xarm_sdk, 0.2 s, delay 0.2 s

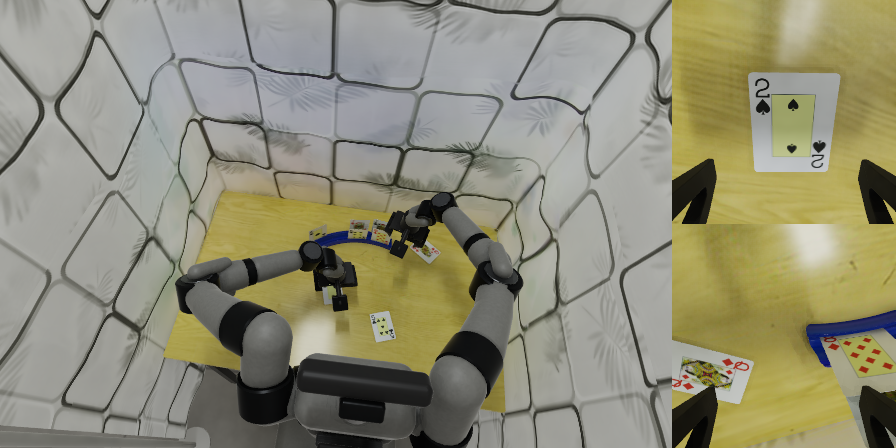R 511 -128 120, 2 5 -100, 33 94 6, 77. L 354 67 66, 0 0 -100, -25 97 0, 77. Camera -83 43 1210, 49 3 -87, 11 -99 3
right.set_servo_cartesian([511.4, -127.9, 120.0, 176.8, 0.1, 160.5])
right.set_gripper_position(725)
left.set_servo_cartesian([354.0, 67.4, 66.1, 179.8, 0.1, -165.3])
left.set_gripper_position(730)

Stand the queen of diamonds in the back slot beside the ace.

right.set_servo_cartesian([509.0, -159.6, 116.4, 180.0, -6.4, 144.7])
right.set_gripper_position(737)
left.set_servo_cartesian([352.3, 64.9, 66.1, 180.0, -0.1, -165.6])
left.set_gripper_position(742)
